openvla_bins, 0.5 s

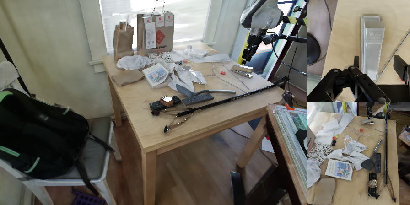R 585 -259 1088, -1 78 62, -76 39 -51, 58. Camera 571, 2 -77 -63

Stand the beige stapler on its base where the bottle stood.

127 149 144 128 128 128 169
